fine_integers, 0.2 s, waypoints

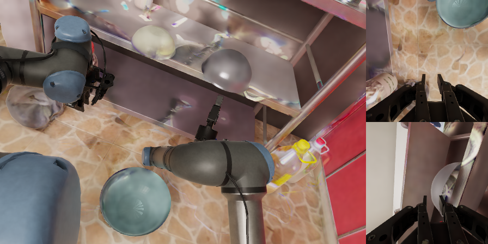R 707 -133 453, 67 4 74, 74 -20 -65, 27. L 509 293 361, 17 0 -99, -99 -2 -17, 27. Camera -5 9 998, 70 -5 -72, 24 -92 30
70659,-13284,45320,-6703,4881,-16701,2730,50865,29344,36107,-21576,21047,-1798,2674

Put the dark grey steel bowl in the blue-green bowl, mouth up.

72676,-13234,42180,-3970,3334,-15810,2671,50878,29353,36124,-21572,21042,-1803,2680
